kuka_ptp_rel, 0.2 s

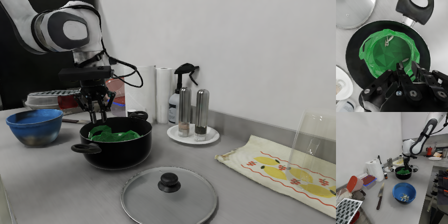R joints -13 19 15 -132 -19 153 -31, 537 22 145, 5 -6 -100, -76 65 -8, 26. Camera 239 -596 368, 68 68 -29, 71 -70 2

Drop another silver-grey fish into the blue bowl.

PTP_REL {A1 0.00, A2 1.40, A3 -1.21, A4 0.80, A5 -0.58, A6 0.92, A7 -0.15}
GRIP(25.4)
